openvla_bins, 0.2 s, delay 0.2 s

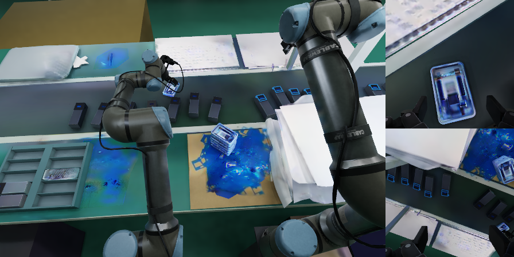R 363 -285 787, 3 27 96, -90 42 -9, 88. L -143 -281 1381, 24 21 95, 85 43 -31, 88. Camera 1047, -2 -57 -82

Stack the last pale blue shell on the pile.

128 128 128 128 128 128 254 128 128 128 128 128 128 255
